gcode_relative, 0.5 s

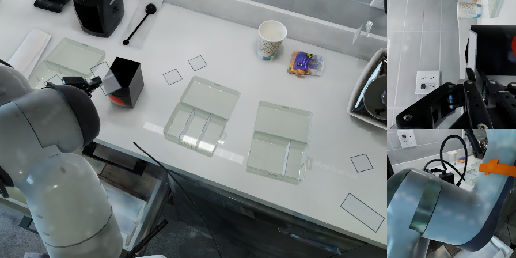R 546 175 126, 58 -81 0, 0 -1 -100, 5. Camera -1 -151 962, 45 4 -89, 9 -100 0

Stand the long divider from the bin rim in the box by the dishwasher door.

G91 G1 X-9.3 Y13.8 Z65.9 A14.7 B10.2 C1.3 S0.0
